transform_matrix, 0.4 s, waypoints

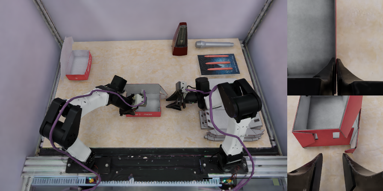R 308 -74 39, 5 98 -20, 100 -5 -1, 34. L 247 102 51, -2 -64 -77, -100 1 2, 2. Camera -165 19 969, 49 3 -87, 0 -100 -4
right matrix: 0.026 0.998 0.051 0.308 0.201 -0.055 0.978 -0.074 0.979 -0.015 -0.202 0.039; gripper: 0.034
left matrix: 0.011 -1.000 -0.022 0.247 -0.766 0.006 -0.643 0.102 0.643 0.024 -0.766 0.051; gripper: 0.002

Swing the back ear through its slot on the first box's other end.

right matrix: 0.009 0.999 0.050 0.312 0.193 -0.051 0.980 -0.071 0.981 0.001 -0.193 0.043
left matrix: 0.010 -1.000 -0.023 0.247 -0.766 0.007 -0.643 0.102 0.643 0.024 -0.765 0.051; gripper: 0.000
